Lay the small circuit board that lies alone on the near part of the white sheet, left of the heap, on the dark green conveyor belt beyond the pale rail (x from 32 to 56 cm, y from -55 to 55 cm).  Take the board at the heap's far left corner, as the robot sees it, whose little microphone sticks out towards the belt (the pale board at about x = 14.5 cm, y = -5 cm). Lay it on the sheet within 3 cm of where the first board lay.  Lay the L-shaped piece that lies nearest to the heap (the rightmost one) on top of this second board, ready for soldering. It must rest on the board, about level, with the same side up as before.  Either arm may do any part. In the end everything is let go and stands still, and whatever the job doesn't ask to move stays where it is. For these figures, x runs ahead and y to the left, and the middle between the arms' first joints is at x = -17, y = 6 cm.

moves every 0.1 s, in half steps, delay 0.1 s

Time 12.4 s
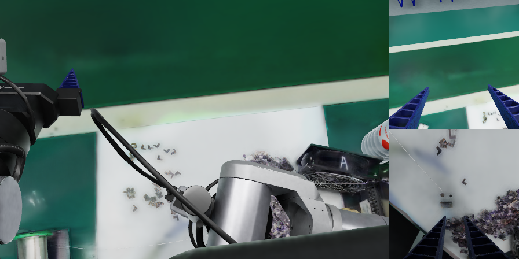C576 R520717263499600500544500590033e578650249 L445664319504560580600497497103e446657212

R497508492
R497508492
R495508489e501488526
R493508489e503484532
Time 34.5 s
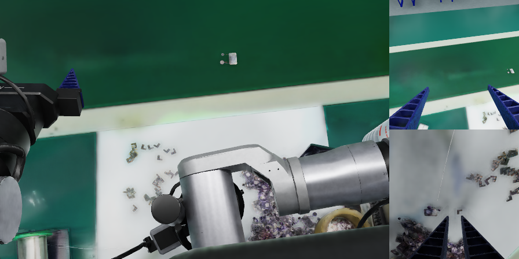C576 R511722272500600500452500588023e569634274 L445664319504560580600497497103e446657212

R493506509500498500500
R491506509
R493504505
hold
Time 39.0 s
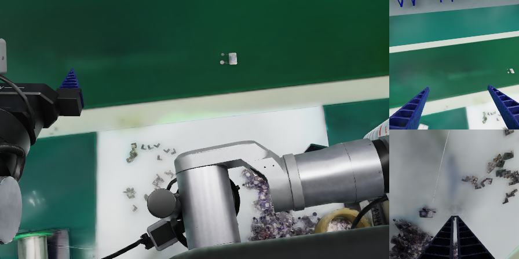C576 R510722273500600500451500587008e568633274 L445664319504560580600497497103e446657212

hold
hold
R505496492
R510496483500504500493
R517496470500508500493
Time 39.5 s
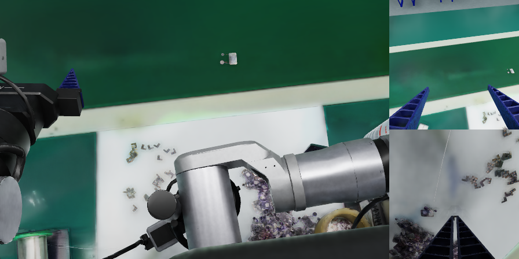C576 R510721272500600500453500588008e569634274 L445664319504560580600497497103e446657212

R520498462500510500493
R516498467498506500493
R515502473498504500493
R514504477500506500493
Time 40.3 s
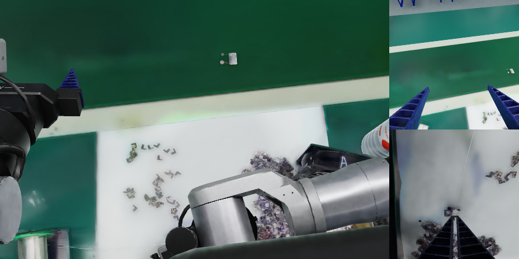C576 R515721262499600500460499592008e574636271 L445664319504560580600497497103e446657212

R503508494
R502510496
R502514496
R500512496
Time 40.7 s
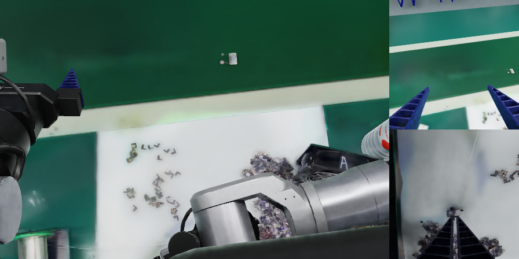C576 R516722261500600500460499592008e574637270 L445664319504560580600497497103e446657212

R500508498
hold
hold
hold
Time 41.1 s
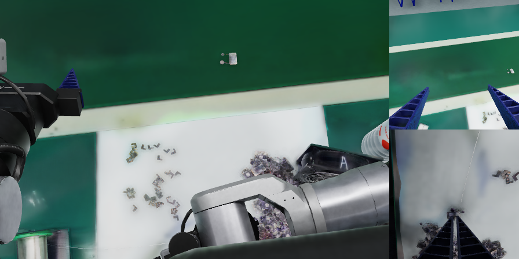C576 R516723261500600500460500592008e574637270 L445664319504560580600497497103e446657212

R498502496
R497502494
R499500494500502500514
R500500498500502500508
R500500500500500500505
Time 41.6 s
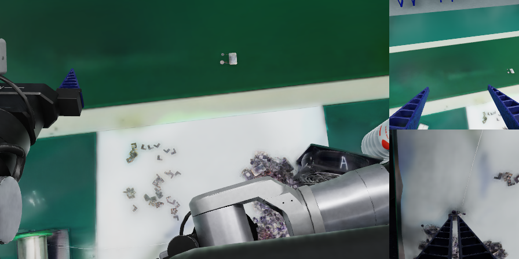C576 R516724260500600500461500592017e574637270 L445664319504560580600497497103e446657212

hold
hold
hold
R500494500
R500488500
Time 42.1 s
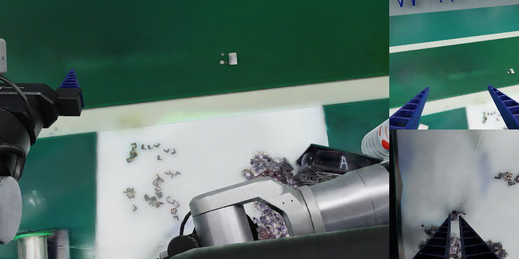C576 R516723260500600500461500592016e574637270 L445664319504560580600497497103e446657212

R500470500
R500458502
R498446504
R500440504
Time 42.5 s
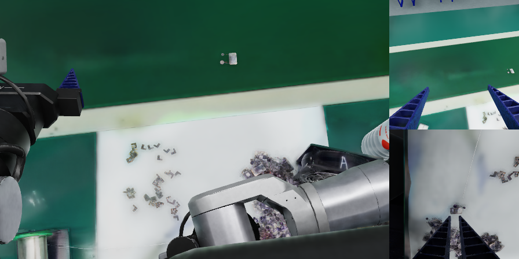C576 R516716260500600500461500592016e574635272 L445664319504560580600497497103e446657212

R498444504e492466533
R498450502e488460535
R500470504
R500490504
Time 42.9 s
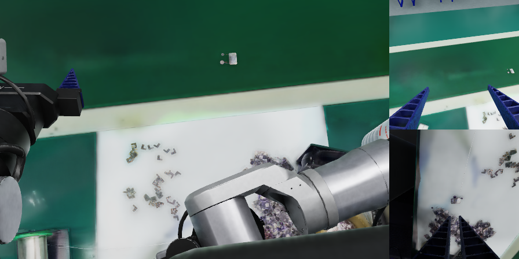C576 R515706260499600500460500592016e573630277 L445664319504560580600497497103e446657212

hold
hold
hold
hold
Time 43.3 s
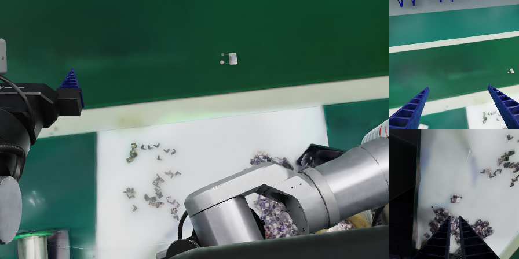C576 R515706260499600500460500592016e573630277 L445664319504560580600497497103e446657212

hold
hold
hold
hold
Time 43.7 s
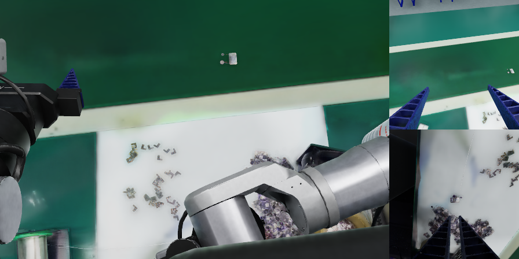C576 R515706260499600500460500592016e573629277 L445664319504560580600497497103e446657212

hold
hold
hold
hold
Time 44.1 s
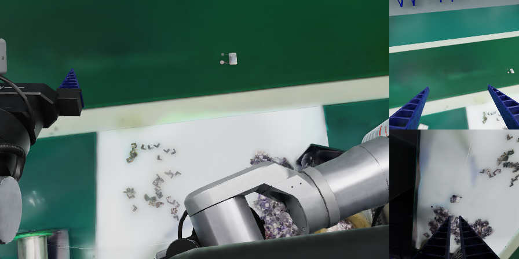C576 R515706260499600500460500592016e573629277 L445664319504560580600497497103e446657212

done
